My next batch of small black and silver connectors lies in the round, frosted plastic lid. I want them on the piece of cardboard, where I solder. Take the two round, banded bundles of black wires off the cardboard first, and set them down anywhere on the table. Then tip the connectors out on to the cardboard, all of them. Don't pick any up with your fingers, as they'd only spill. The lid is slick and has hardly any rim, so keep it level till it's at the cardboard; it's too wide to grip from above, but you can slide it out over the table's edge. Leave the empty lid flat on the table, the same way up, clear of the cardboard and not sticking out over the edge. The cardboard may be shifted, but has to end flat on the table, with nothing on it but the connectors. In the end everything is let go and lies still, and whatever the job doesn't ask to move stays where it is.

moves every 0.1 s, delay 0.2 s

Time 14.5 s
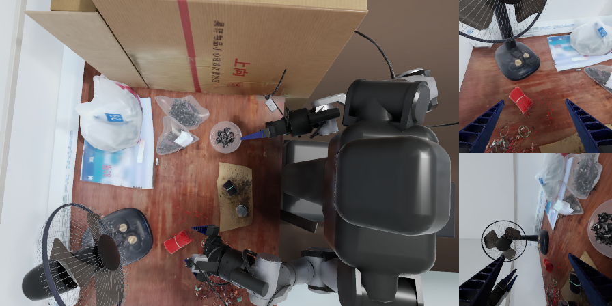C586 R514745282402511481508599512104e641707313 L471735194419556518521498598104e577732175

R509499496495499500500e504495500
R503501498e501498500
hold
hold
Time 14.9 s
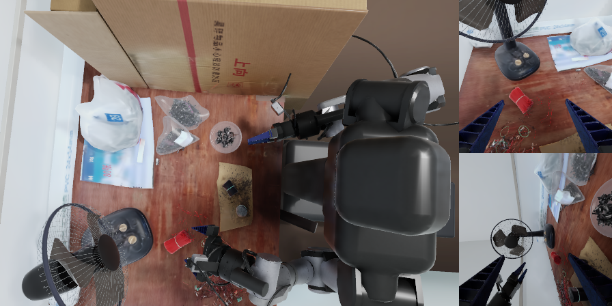C586 R519744279403508478508600502104e643704314 L471735194419556518521498598104e577732175

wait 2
R511506500501498500492 L508506503498503497500
R521512499501497500492 L517512507497507495500
R534521497500495499482 L527519511495511492492e508494469
R543525495500493498485 L534525512493513490492e507491462
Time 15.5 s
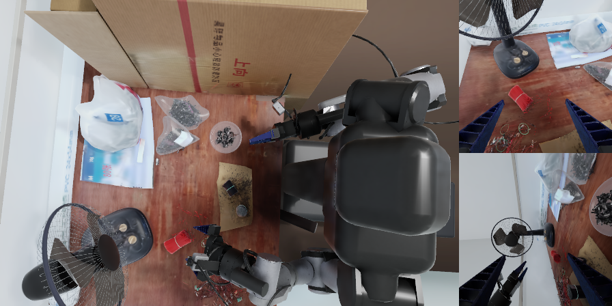C586 R522745279403508477508600502099e644703315 L473737195422559520524499597104e578732173

R548530495500492497477 L538527513491515489491
R548529495500492498484 L539528515492515488495
R548530496500492499478 L538527515493515488492
R549530496500492499484 L538527515492515488494e500493481
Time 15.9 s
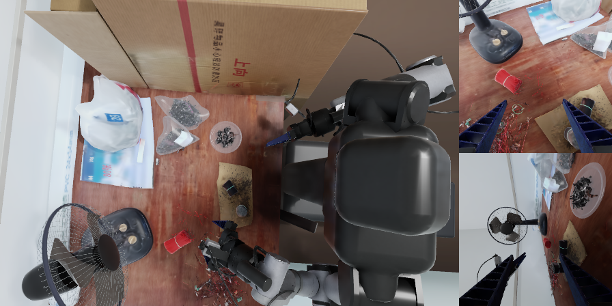C586 R539755278406509467508600503072e646698319 L487747201436572527542503591093e580729163

R548530495501492498477 L538527514492514489492e497492480
R547530495501493498484 L538527514492515489494
R539530496500494499482 L538526514493515488492
R532531497500495499489 L537526514493515489495
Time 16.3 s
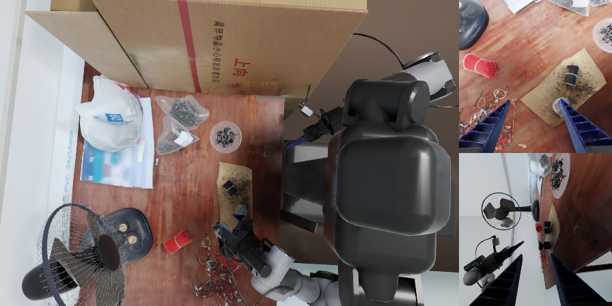C586 R559767276410510457509599505043e644699321 L503758207456585530561504579083e580727157

R521533498500497499495 L529521511494512491495e489493489
R515535498 L523516509495509493500e486492487
R509532498 L510508504497505497500
R507530498 L504503502
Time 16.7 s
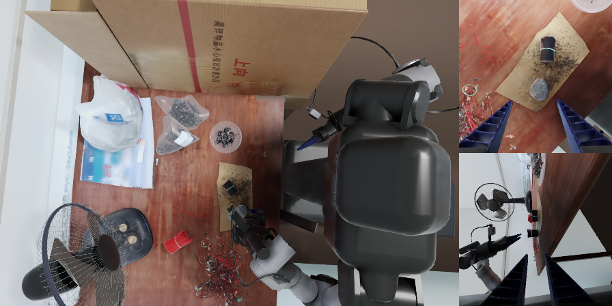C586 R571780276413511452510599506029e639706319 L517768212475592528575500566075e578725154

R503517498 Le495495492
R501506498 Le495495492
hold
hold
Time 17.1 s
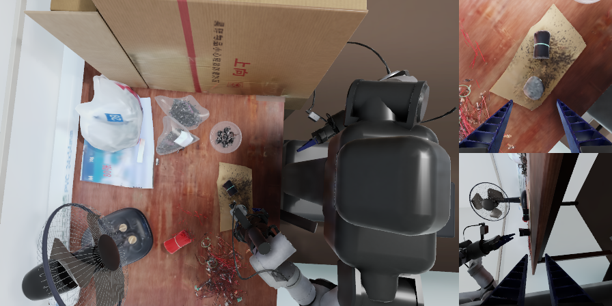C586 R573789275413512452510599506029e632715314 L519769213477593528577500564074e575724152

hold
hold
hold
hold
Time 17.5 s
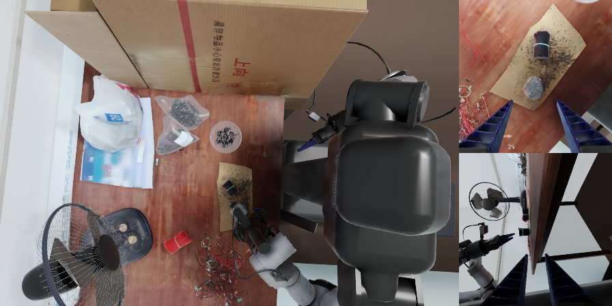C586 R574789275413512452510599506029e632715314 L519769213477593528577500563074e575723151

hold
hold
L499508501
L497515503
L497523504500500500492
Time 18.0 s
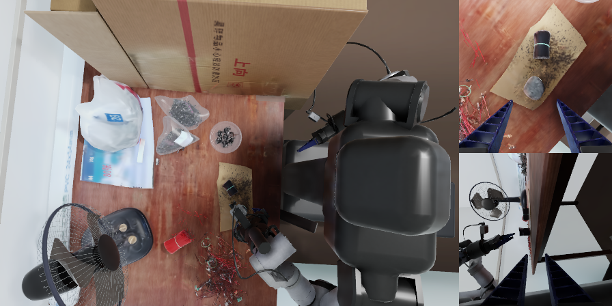C586 R574789275413511452510599506029e632715314 L518770213477593528577500563074e575723151

L496526506500500500492e500500500
L498524505500499499489e497500501
L496520504499500499493
L498511503499500500460
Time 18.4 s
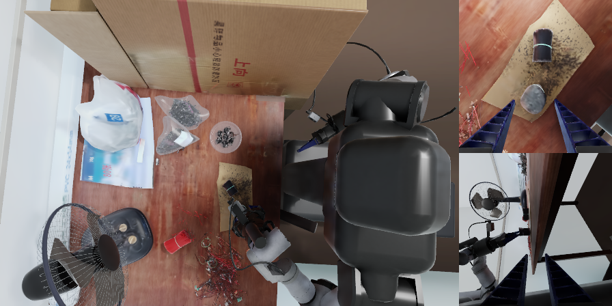C586 R574789275413511452510599506029e632715314 L517779215477593528577500564065e576724152

L499503502500500500461
L500500501501500500476
L500499501501500500483
L500500500500500500483
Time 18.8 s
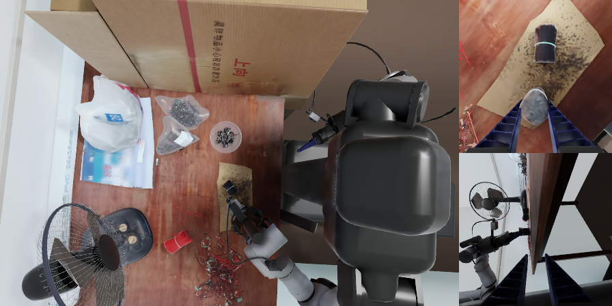C586 R574789275413511452510599506029e632715314 L516783216477593527577500564040e575724153

L500500500500500500484
L499494499
L498488499
L497484500
L496484499
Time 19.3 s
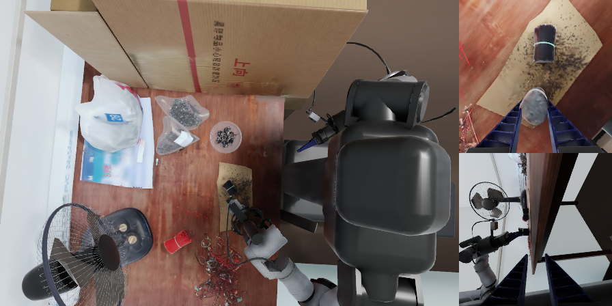C586 R574789275413511452510599506029e632715314 L516781216478594528577499564039e575724152

L497490499
L497496499
hold
hold
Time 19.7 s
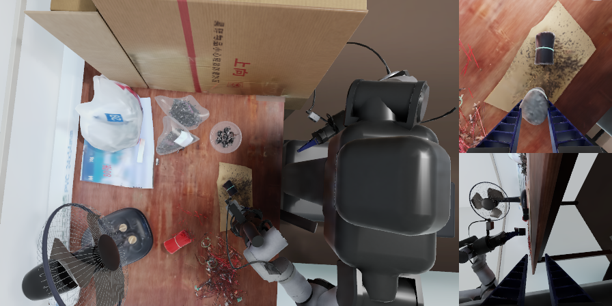C586 R574789275413511452510599506029e632715314 L515777215478593528577500564039e572723152

L489499503
L478499505
L464499509
L455500512
L449499514
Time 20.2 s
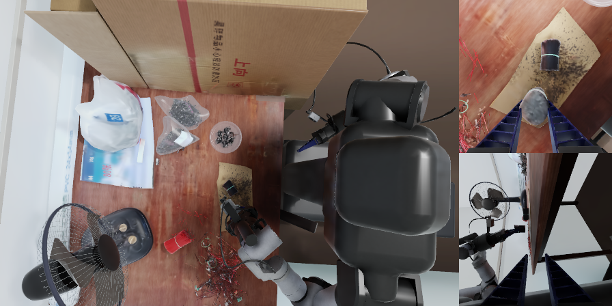C586 R574789275413511452510599506029e632715314 L511777216477593528577500564039e569723154

L449499513
L453500512e463487519
L457502511
L473511507
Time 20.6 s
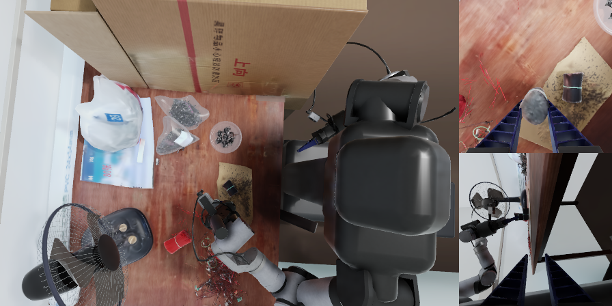C586 R574789275413511452510599506029e632715314 L489776222477593528577500564039e553721163

L488517504
L498517501
L499511501
L500506501
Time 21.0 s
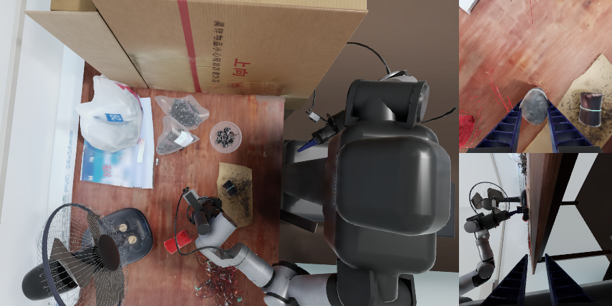C586 R574789275413511452510599506029e632715314 L479781224477593528577500564039e545718168

L501503500
L501501501
hold
L501501501500500500522
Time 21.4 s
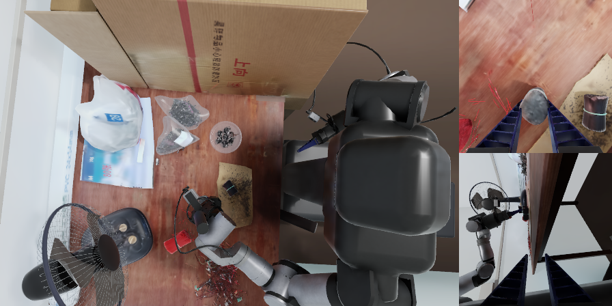C586 R574789275413511452510599506029e632715314 L479783224477593528577500564039e545719168

L501501501500500500522
L501501500500500500515
L500500500
hold
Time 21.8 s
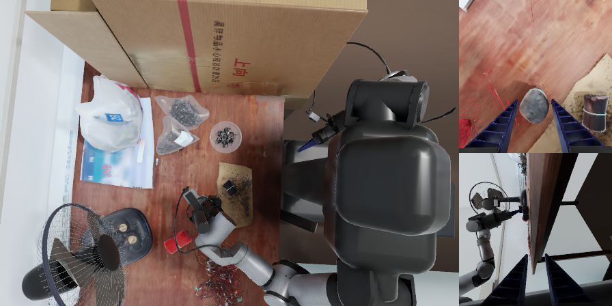C586 R574789275413511452510599506029e632715314 L479783224477593528577500564058e545719168

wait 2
L502491497500500500506
L505481495500500500506
L510469492500500500513
L516462492500500500511
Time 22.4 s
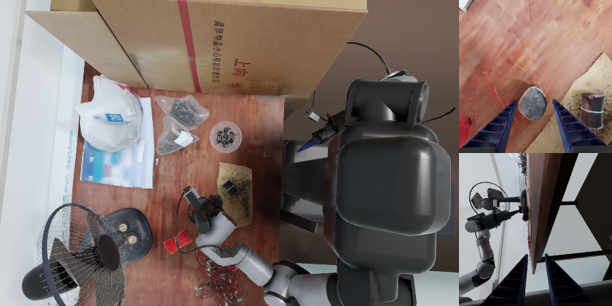C586 R574789275413511451510599506029e632715314 L480781224477593528577500564063e546718168

L529478505499501500500
L541498518497502499500
L547509524497503497496
L544508524498503498500e507506504
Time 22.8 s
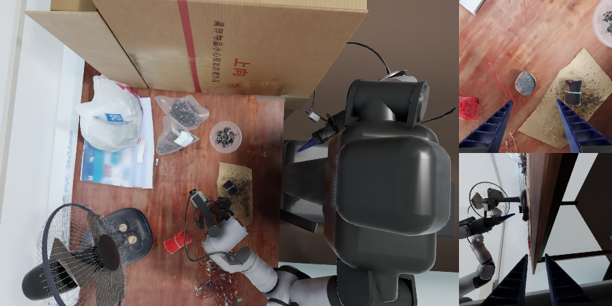C586 R574789275413511451510599506029e632715314 L489771224478594526577500564075e547718164

L534507518498502498500e502501500
L524505512498502499500
L510501505
L505500502
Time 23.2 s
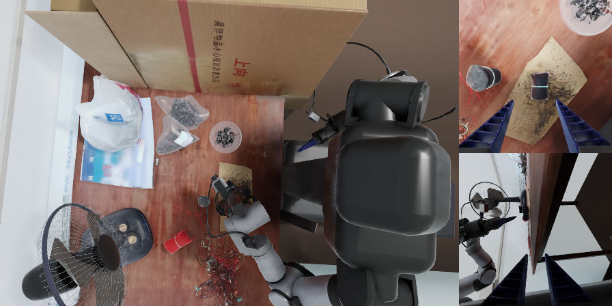C586 R574789275413511451510599506029e632715314 L505774233482596523579500562072e551721166

hold
hold
hold
hold
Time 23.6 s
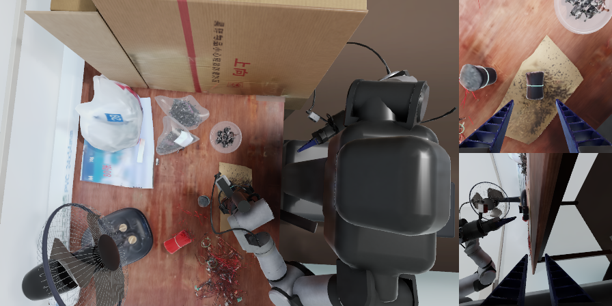C586 R574789275413511451510599506029e632715314 L507774234482596523579500561072e551722167

L499509501500501500500
L498517502
L498525503500502499492
L497529505500502499492e500501502
L497527504499501500488e499501503
L497521504499500500491
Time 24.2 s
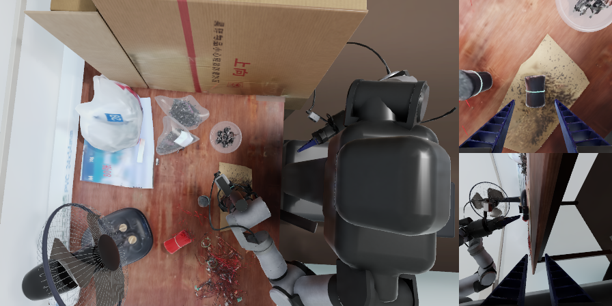C586 R574789275413511451510599506029e632715314 L506781235483595524580500559066e552722167

L498511504500500500461
L499503501500500500465
L499500500500501500480
L499500501500501500485
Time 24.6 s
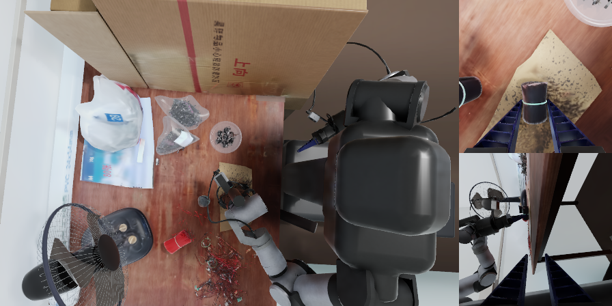C586 R574789275413511451510599506029e632715314 L505789236483596523580500560040e552723168

L499500501500500500485
L499500500500500500485
L499494500
L498487499
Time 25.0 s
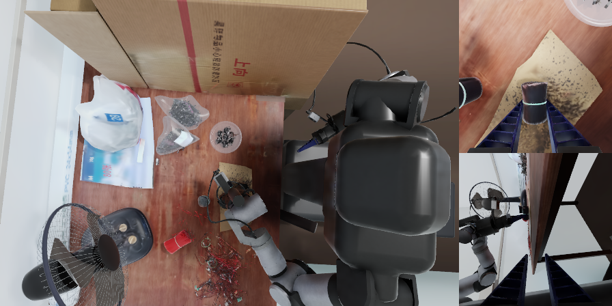C586 R574789275413511451510599506029e632715314 L505789236483596523581500559037e552723168

L496484500
L495484499
L497490499
L498496499
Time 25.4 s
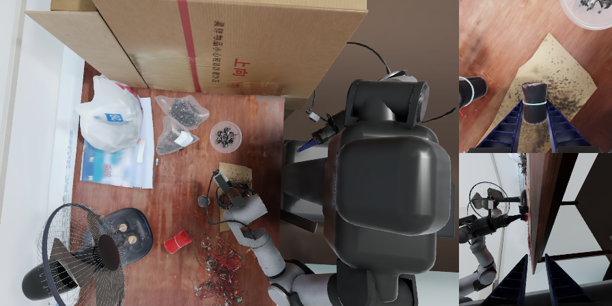C586 R574789275413511451510599506029e632715314 L505784236483596523581500559037e551722168

hold
hold
L488499505
L477499510
L462499517
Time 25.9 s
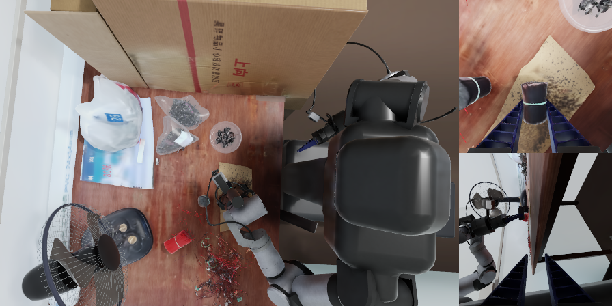C586 R574789275413511451510599506029e632715314 L504783236483596523581500559037e550721168

L454500520
L451500520
L454500518
L469508512
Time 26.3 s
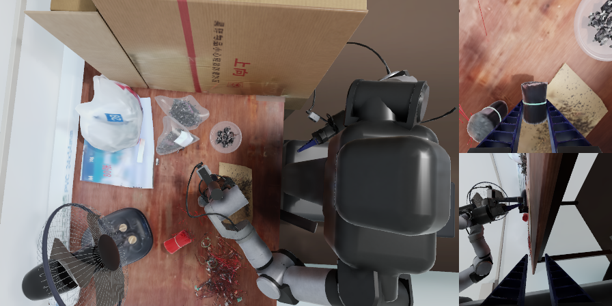C586 R574789275413511451510599506029e632715314 L488783243483596524581500558037e540717179

L482516506
L494517502e494493506
L499512501e495495500
L499506498
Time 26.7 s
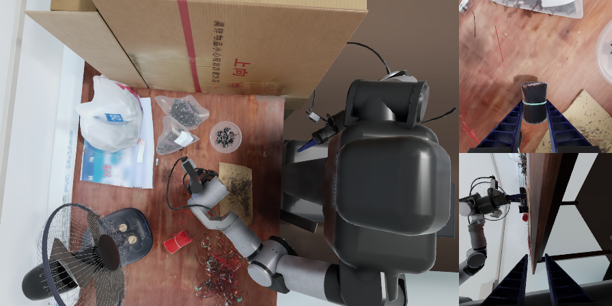C586 R574789275413511451510599506029e632715314 L477787248483596524581500559037e534711188

L499502498
hold
hold
hold
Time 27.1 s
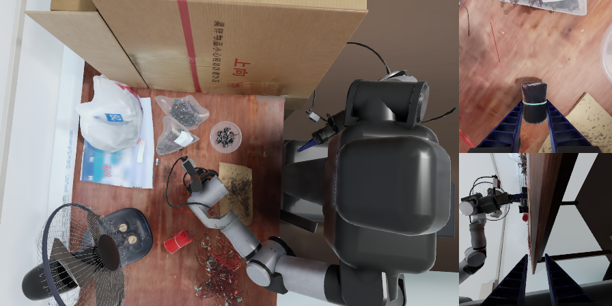C586 R574789275413511451510599506029e632715314 L476789248483596523581500559037e533710189

hold
L500500500500500500519
L500500499500500500519
L500500499500500500513
hold
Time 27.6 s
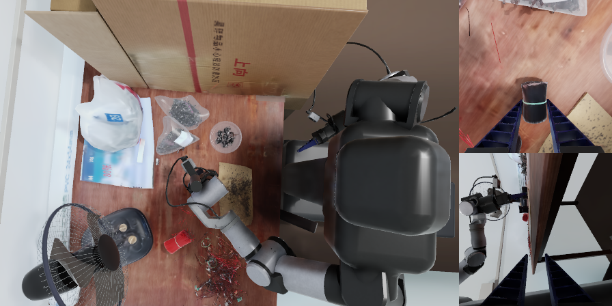C586 R574789275413511451510599506029e632715314 L476789248483596524581500559041e533710189

hold
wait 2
L502491498
L504482496
L504475500502499500495
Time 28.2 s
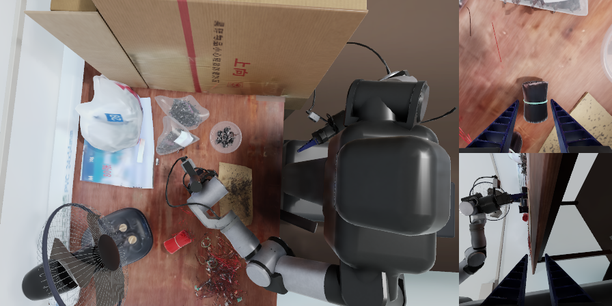C586 R574789275413511451510599506029e632715314 L476789248483596523581500559054e533710189

L504472505504497500495
L502482517506495500479
L501493527507494499481
L501498531508494499472e498497510
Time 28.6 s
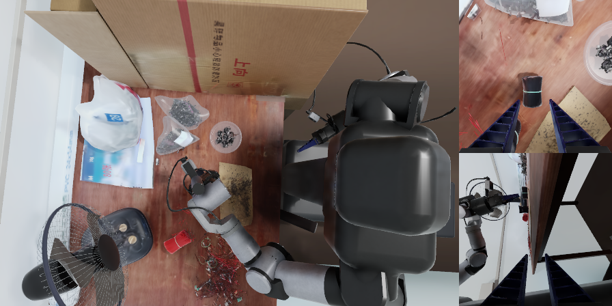C586 R574789275413511451510599506029e632715314 L478779249482595526579498561046e532710185

L499497529508494499480e497496508
L499498524506495499476
L501499524506495499485
L500498514504497500500
